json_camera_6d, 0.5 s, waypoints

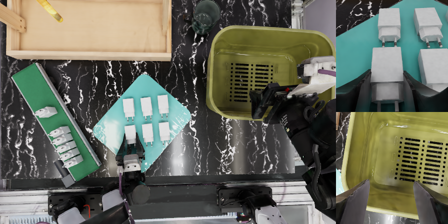R 236 -48 469, -10 -77 63, 99 -10 4, 57. L -135 89 712, -11 -99 10, 99 -10 6, 36. Camera 741, 4 -1 -100
{"right": {"position": [0.236, -0.048, 0.469], "rotation": [-0.031, -0.632, -0.774, 0.994, -0.101, 0.043], "gripper": 0.057}, "left": {"position": [-0.135, 0.089, 0.712], "rotation": [0.052, -0.107, -0.993, 0.993, -0.099, 0.062], "gripper": 0.036}}

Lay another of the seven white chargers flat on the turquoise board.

{"right": {"position": [0.236, -0.048, 0.469], "rotation": [-0.031, -0.632, -0.775, 0.994, -0.101, 0.042], "gripper": 0.056}, "left": {"position": [-0.136, 0.089, 0.713], "rotation": [0.053, -0.110, -0.992, 0.992, -0.106, 0.065], "gripper": 0.025}}
